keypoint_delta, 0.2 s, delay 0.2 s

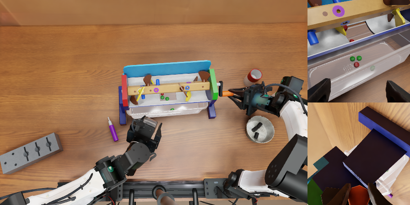R 296 770 310, -68 54 50, 6 71 -70, 21. L -3 762 194, 38 39 84, 91 0 -42, 60. Camera 917, 1 94 33, 100 -1 0

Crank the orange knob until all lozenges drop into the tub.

R495501552500507494500492511 L500500500505500498496500502
